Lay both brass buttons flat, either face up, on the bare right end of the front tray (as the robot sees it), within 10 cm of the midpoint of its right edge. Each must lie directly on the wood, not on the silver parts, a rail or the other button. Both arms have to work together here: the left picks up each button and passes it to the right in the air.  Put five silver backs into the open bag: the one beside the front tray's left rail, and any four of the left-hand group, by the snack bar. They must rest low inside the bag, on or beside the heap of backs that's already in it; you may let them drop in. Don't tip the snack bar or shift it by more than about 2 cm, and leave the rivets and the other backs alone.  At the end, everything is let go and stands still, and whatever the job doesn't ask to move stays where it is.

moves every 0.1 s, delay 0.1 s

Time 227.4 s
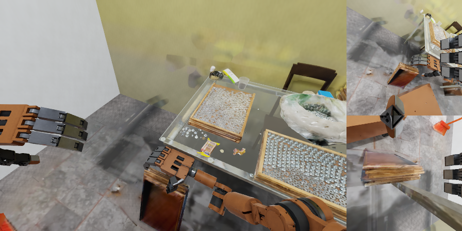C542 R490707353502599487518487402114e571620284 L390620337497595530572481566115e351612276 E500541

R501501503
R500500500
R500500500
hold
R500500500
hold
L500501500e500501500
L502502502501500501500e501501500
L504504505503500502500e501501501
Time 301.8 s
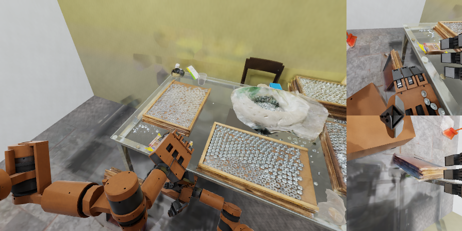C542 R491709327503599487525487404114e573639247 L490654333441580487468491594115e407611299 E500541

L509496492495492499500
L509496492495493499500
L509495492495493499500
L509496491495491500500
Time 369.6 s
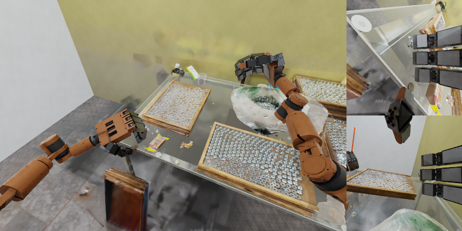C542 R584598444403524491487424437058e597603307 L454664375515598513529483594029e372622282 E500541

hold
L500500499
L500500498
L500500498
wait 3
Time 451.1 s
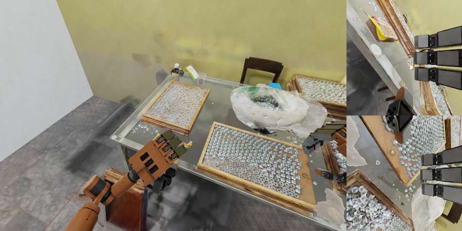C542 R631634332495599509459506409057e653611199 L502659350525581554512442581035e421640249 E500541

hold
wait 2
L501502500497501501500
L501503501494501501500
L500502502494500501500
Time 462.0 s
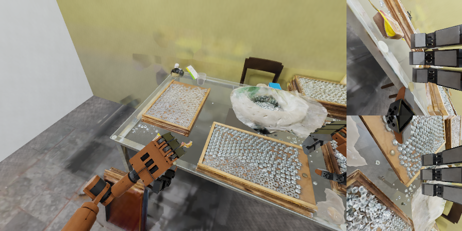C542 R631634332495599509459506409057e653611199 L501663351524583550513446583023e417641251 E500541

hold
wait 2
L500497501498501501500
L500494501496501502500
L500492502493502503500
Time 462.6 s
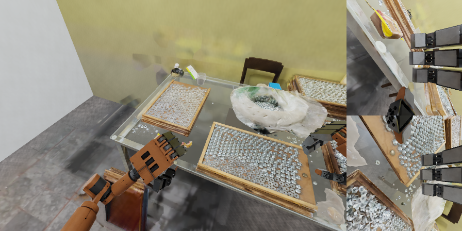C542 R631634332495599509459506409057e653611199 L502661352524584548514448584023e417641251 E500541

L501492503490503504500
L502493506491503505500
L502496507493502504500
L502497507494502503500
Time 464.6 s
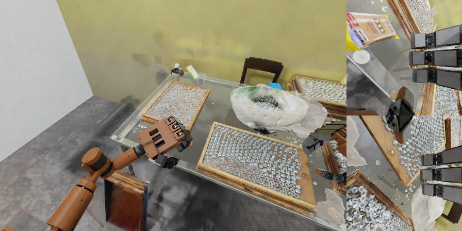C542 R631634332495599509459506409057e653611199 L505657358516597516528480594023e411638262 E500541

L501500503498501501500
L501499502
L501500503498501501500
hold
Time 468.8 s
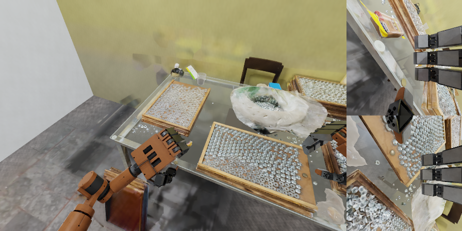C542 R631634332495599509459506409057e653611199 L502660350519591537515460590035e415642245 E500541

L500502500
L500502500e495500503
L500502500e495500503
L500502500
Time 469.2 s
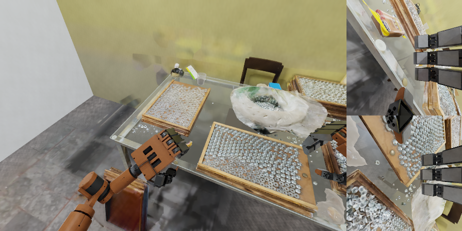C542 R631634332495599509459506409057e653611199 L502660350520591537515460590035e414642246 E500541

L500502501
L500502501
L500502500
L500502500
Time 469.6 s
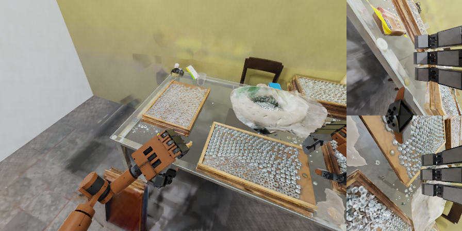C542 R631634332495599509459506409057e653611199 L502662350519591537515460591035e414642246 E500541

hold
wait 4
L500500500
L501501501501500500500
L501502502
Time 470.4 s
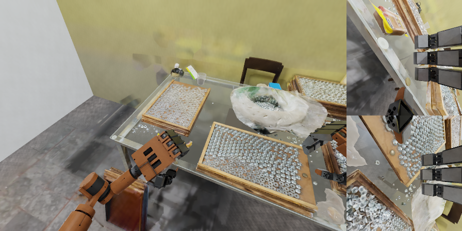C542 R631634332495599509459506409057e653611199 L502662350519591537515460590035e414642246 E500541

hold
L500501501
L500502501
L500502501
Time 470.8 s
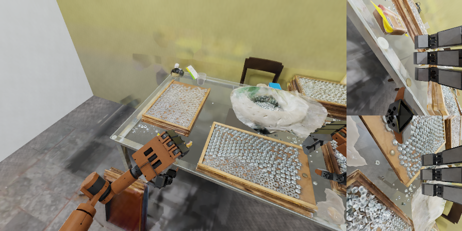C542 R631634332495599509459506409057e653611199 L502663351519591537515460590035e415642247 E500541

L501501501
L501501501
L500502501
hold
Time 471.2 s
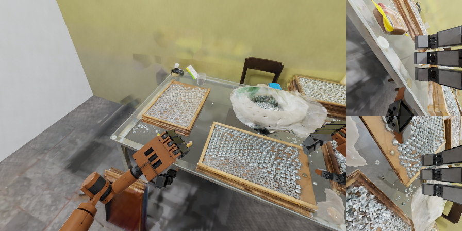C542 R631634332495599509459506409057e653611199 L503664351519591537515460590035e415642248 E500541

hold
L500501501
hold
hold
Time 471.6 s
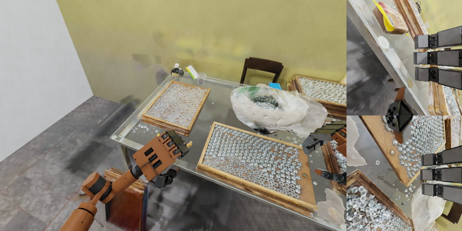C542 R631634332495599509459506409057e653611199 L503664351519591537515460590035e415641248 E500541

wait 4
L500499500
L500499500500500500495
L500499500500500500495
L500499500500500500496
L500499500500500500494
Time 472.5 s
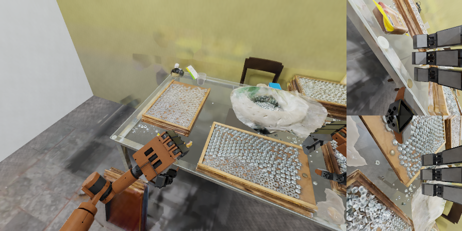C542 R631634332495599509459506409057e653611199 L503664351520591537515460590022e415641248 E500541

hold
hold
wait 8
L500500499502500499500
L500500499504500499500
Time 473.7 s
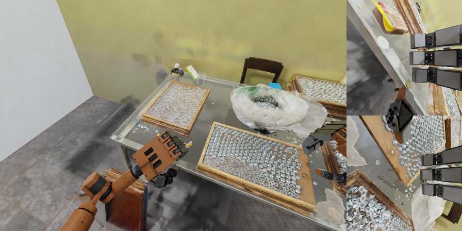C542 R631634332495599509459506409057e653611199 L503664351520590538515459590023e415641248 E500541

L500499499505500498500
L500499498505500498500
L500499498506500498500
L499500499507500498500
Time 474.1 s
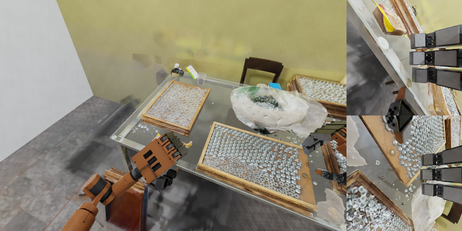C542 R631634332495599509459506409057e653611199 L503664351521587544514453587023e416641249 E500541

L499500499506500497500
L500499499506500497500
L500499499504500498500
hold
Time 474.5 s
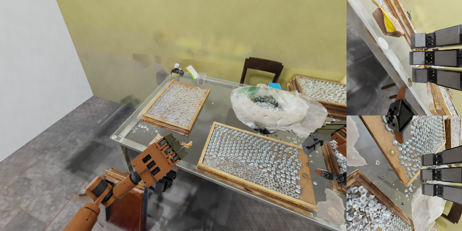C542 R631634332495599509459506409057e653611199 L502664350523583551513445583023e417641252 E500541

hold
hold
hold
L500499500500500500506
L500499500500500500506
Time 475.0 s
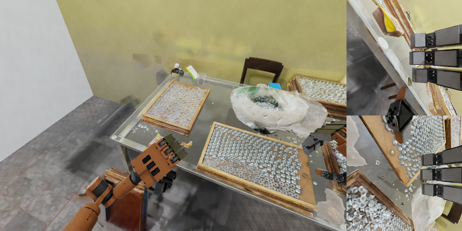C542 R631634332495599509459506409057e653611199 L502664350524582552513445582029e417641252 E500541

L499499501498500501500
L498499501495500502500
L499499501496500501500
L499501501496500502500e504500494
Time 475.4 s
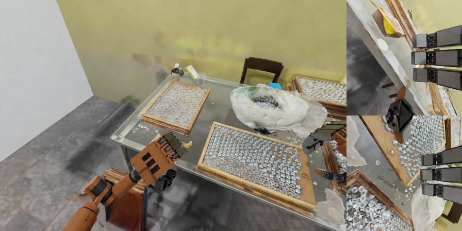C542 R631634332495599509459506409057e653611199 L502663351523584548513448584028e417641251 E500541

L498500501494500502500e503500494
L498500502495500502500
L499500502495500502500
L500500502493500503500
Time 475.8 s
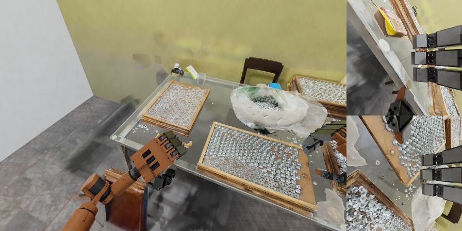C542 R631634332495599509459506409057e653611199 L502664351521588542514455588028e417641249 E500541

L500500502496499502500
hold
hold
hold
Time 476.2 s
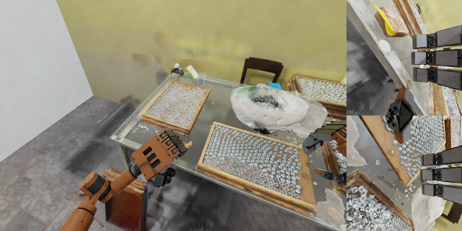C542 R631634332495599509459506409057e653611199 L501664352519591538515459590028e416641248 E500541

hold
L499500500
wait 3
L499500500499500500494
L499500500500500500494
hold
hold
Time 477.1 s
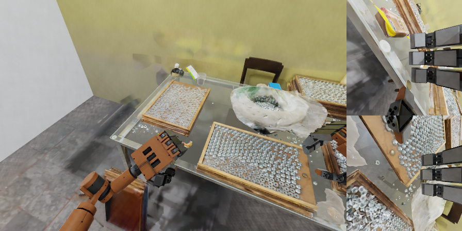C542 R631634332495599509459506409057e653611199 L501664352519591538515460590021e416641248 E500541

hold
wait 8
L500500500500500500508
L500500500500500500508
hold
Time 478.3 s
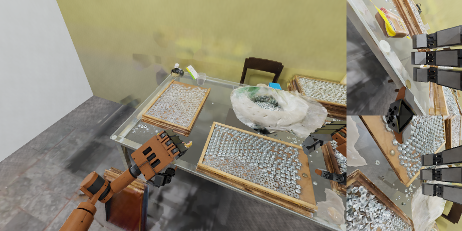C542 R631634332495599509459506409057e653611199 L501664352519591538515459590027e416641248 E500541

hold
L500500501
L499500502
L499500501
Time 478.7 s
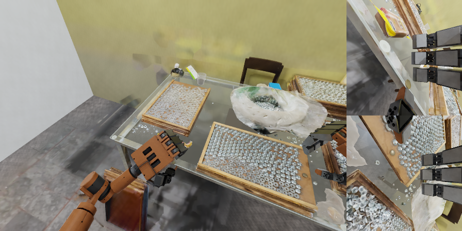C542 R631634332495599509459506409057e653611199 L501664352519591538515459590028e416641248 E500541

L498500501
L498500501
L498500501e493500503
Le494500503
hold
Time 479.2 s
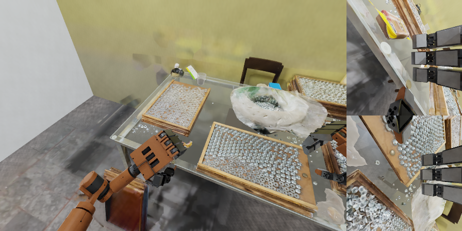C542 R631634332495599509459506409057e653611199 L500663352519590538515459590028e415642248 E500541

hold
hold
L500500501
L499501501
L499501501
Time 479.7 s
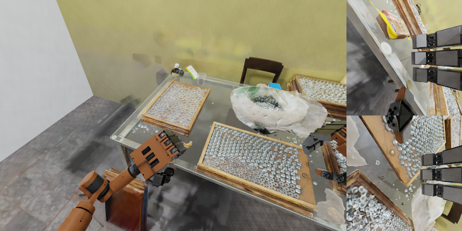C542 R631634332495599509459506409057e653611199 L500664353519591538515459590028e414642249 E500541

L499501502
L500500500
L500500500
hold
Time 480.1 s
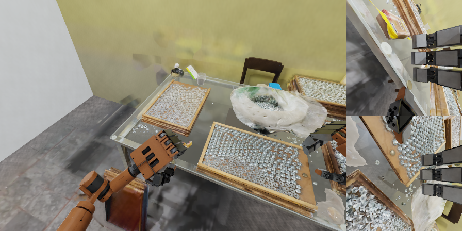C542 R631634332495599509459506409057e653611199 L500664353520590538515459590028e414641249 E500541

hold
L499500501
L498500501
hold
hold
L500500500500500500496
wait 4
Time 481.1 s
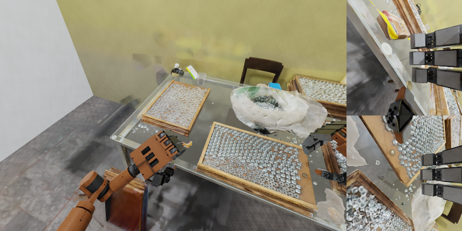C542 R631634332495599509459506409057e653611199 L500664353520590538515459590023e414641249 E500541

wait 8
L500500500502500499500
L499500500503500499500
L499500499504500499500
L500500499506500498500
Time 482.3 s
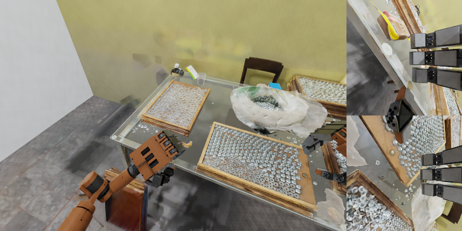C542 R631634332495599509459506409057e653611199 L500664353520589540514456589023e415641250 E500541

L500500499506500498500
L500500499506500498500
L499500499506500497500
L499500499506500497500
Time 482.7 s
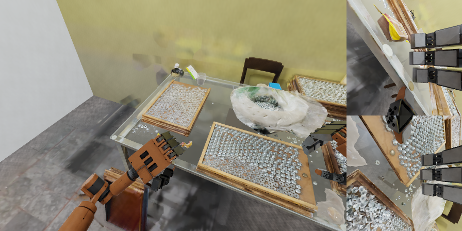C542 R631634332495599509459506409057e653611199 L499664353522585548513448585023e415641252 E500541

L500499499503500499500
hold
Le505499500
Le505499500
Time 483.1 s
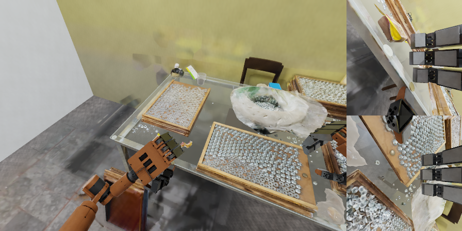C542 R631634332495599509459506409057e653611199 L499665353523583551512445583023e416640253 E500541

hold
hold
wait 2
L500499499
hold
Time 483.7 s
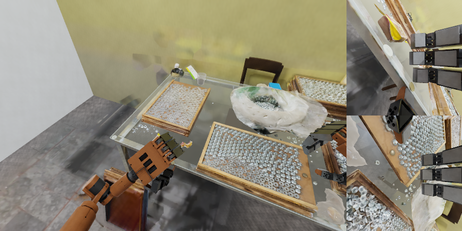C542 R631634332495599509459506409057e653611199 L499665353523583551512445583023e417640253 E500541

L500500499
L500499499
L500499498
Le506499498
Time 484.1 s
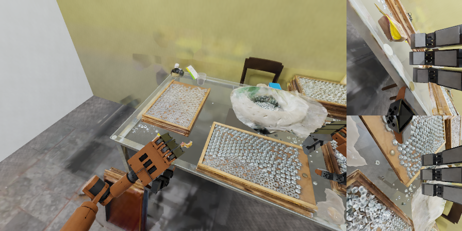C542 R631634332495599509459506409057e653611199 L499664352523583551512445583023e417640252 E500541

Le506499499
hold
hold
hold
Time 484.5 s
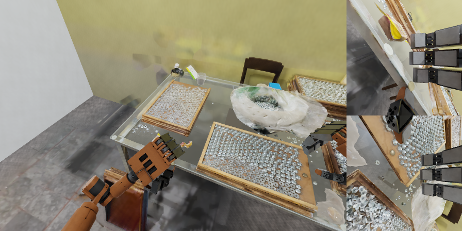C542 R631634332495599509459506409057e653611199 L499664352523583551512445583023e418640252 E500541

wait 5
L500500500500500500495
L499500500500500500495
hold
hold
hold
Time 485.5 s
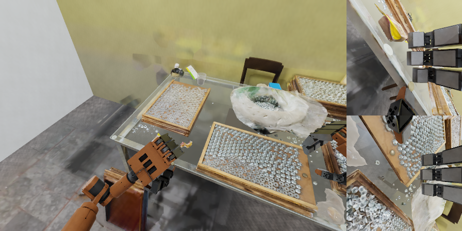C542 R631634332495599509459506409057e653611199 L499664352523583551512445583017e418640251 E500541

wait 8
L501498500
L501496501
L500496501
L500497501
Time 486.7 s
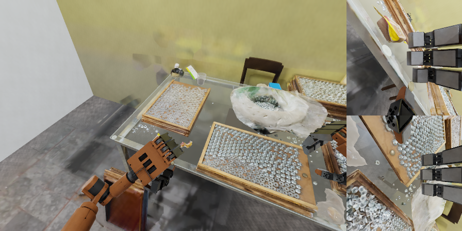C542 R631634332495599509459506409057e653611199 L499663352523583551512445583017e418640251 E500541

L501497501
L501496502
L501496502
L500496501
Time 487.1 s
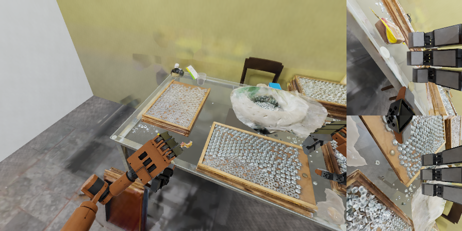C542 R631634332495599509459506409057e653611199 L499662353523583551512445583017e418640251 E500541

L500498501
hold
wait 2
L500495500
L501491500
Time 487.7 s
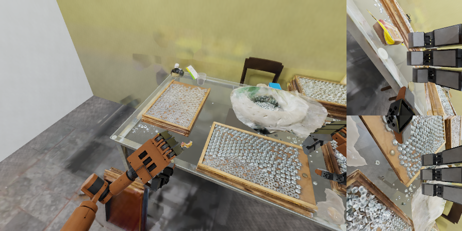C542 R631634332495599509459506409057e653611199 L499661353523583551512445583017e418641251 E500541

L501484501
L501479502
L502472503
L504467503
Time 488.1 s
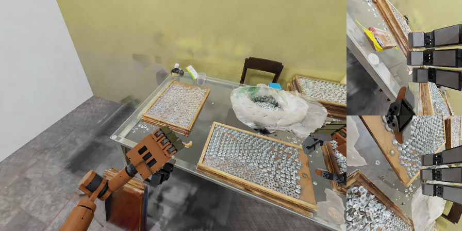C542 R631634332495599509459506409057e653611199 L500652354523583551512445583017e418641249 E500541

L502481502
L500496501
hold
hold
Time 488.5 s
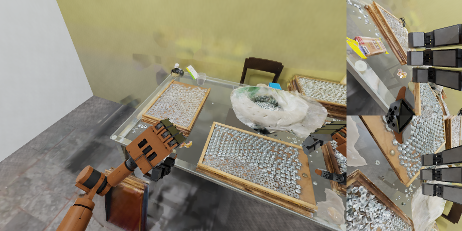C542 R631634332495599509459506409057e653611199 L500645354524582552512444582017e419641248 E500541

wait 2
L501498500499500499500e500500501
L503493501497500496500e500499502
L505487501494501492500e501499502
L507482502491501488500e502499502
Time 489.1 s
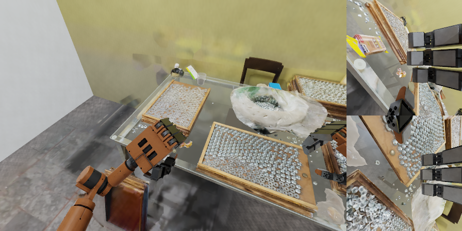C542 R631634332495599509459506409057e653611199 L501644354527583549510447584017e419641248 E500541

L509476503489501485500e502499502
L510471502485502482500e502499502
L510468502482503479500e502498503
L510467503481504477500e502498504
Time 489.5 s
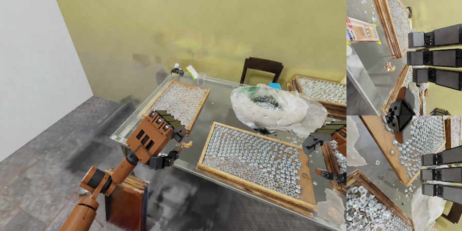C542 R631634332495599509459506409057e653611199 L505634355548582532502463593017e419640249 E500541

L510466503479506475500e503498504
L508465503476508473500e503498504
L507466503475509472500e503498504
L506468503474510472500e503498504
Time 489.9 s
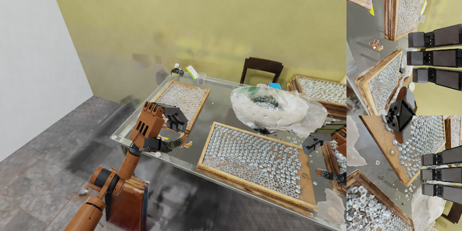C542 R631634332495599509459506409057e653611199 L509620356578563501503494600017e420640250 E500541

L505471503473511471500e502498504
L504475504473512471500e502498504
L504478505473514471500e503498504
L504481505474514473500e503498504
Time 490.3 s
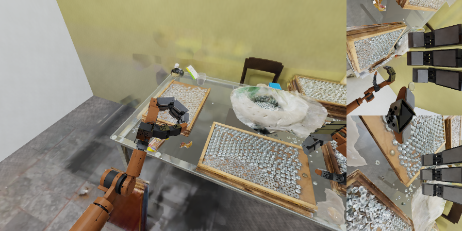C542 R631634332495599509459506409057e653611199 L511607357593511465530530590017e421639252 E500541

L504486505475513475500e502498503
L504489504475514475500e502498503
L504492504476513477500e501498503
L505496504479512480500e501498503
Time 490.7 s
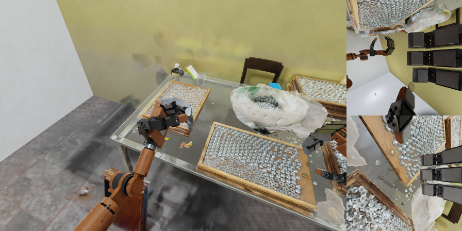C542 R631634332495599509459506409057e653611199 L512602359582468453557542570017e422638254 E500541

L505497503481511482500e502498503
L505499503484510485500e501499502
L504499502487508487500e501499502
L504501501491505492500e501499501
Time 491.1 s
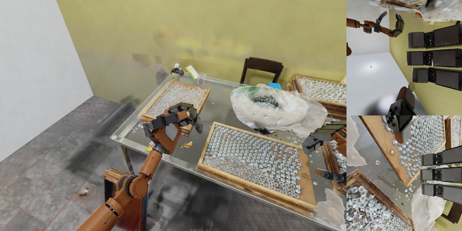C542 R631634332495599509459506409057e653611199 L514601360562437454577541549017e423638255 E500541

L502500500495503495500e500500500
Le500500500
hold
hold
